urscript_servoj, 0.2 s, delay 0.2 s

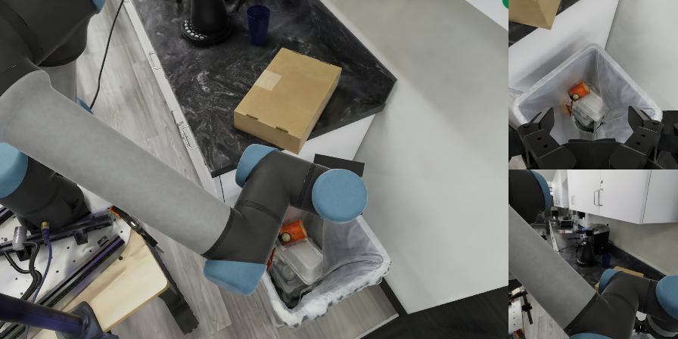R joints -240 -60 94 -123 -66 -98, 521 -429 120, 35 22 -91, 61 -79 4, 85. Camera 207 -575 781, 31 41 -86, 80 -60 0
servoj([-4.1872, -1.0497, 1.6400, -2.1411, -1.1457, -1.7175])
rq_move(1)

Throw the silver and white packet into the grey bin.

servoj([-4.1975, -1.1126, 1.6459, -2.0848, -1.1462, -1.7271])
